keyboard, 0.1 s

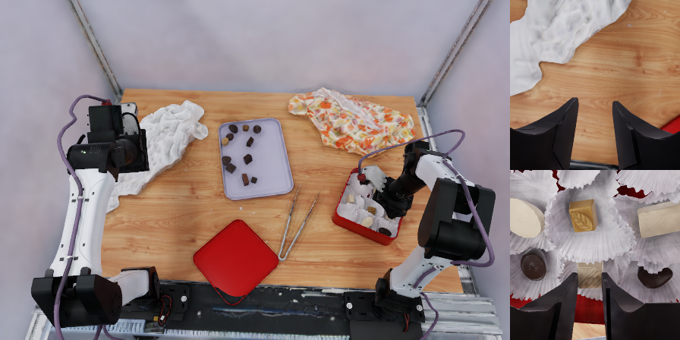R 392 936 420, -23 97 3, 43 8 90, 23. L -303 736 468, -5 77 63, 100 0 8, 32. Camera 976, -1 86 52, 100 1 0

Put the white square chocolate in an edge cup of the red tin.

R> f1 s1 x10 L> x1
